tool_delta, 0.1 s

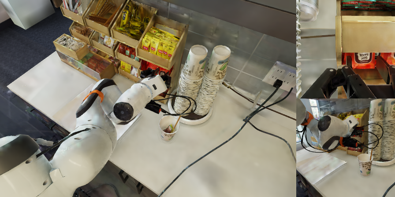R 65 636 589, 43 36 83, -89 -1 46, 47. Camera 836, 0 82 57, 100 0 0

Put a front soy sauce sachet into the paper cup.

R500499501500499499501
